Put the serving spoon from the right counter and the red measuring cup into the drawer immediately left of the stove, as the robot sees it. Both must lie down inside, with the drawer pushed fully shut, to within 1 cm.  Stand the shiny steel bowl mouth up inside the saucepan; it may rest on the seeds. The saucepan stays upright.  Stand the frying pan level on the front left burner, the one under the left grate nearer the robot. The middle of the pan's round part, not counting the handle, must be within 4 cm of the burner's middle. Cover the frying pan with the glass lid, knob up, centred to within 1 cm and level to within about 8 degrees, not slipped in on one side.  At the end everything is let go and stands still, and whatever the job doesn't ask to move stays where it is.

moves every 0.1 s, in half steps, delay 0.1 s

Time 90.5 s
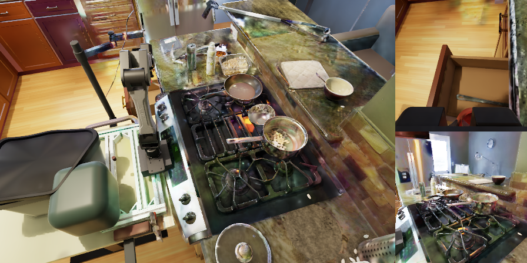C554 R422701484457572554589522540005

R484508509502502499495
R469516519502504499495
R455534534502510499495
R454554552503516500495
R459562563504522502495
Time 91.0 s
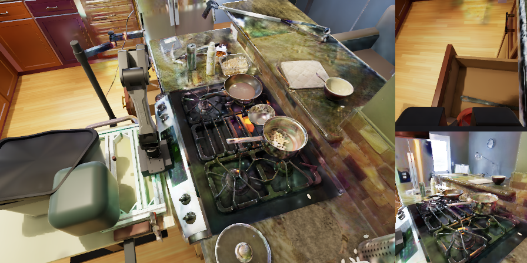C554 R416703484457573553588522541005

R469566571507528503495
R475562576510530503495
R477562582513530505495
R487538568513524505495
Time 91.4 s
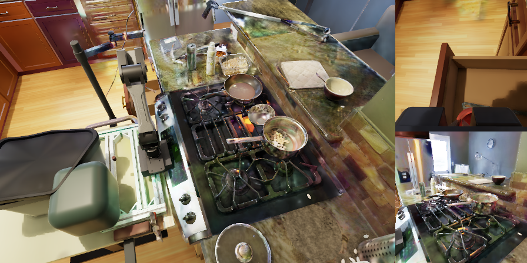C554 R410716489461574555591523534005

R491542563513524505495
R492548565513526505495
R488564572513528505495
R488580567512526506495
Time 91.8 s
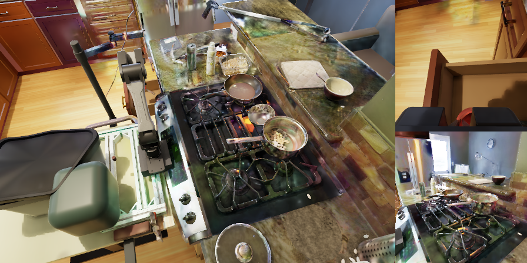C554 R408724496465572560594524526005

R492584562509526506495
R495564555512524506495
R497556558513524505495
R496550557515522507495
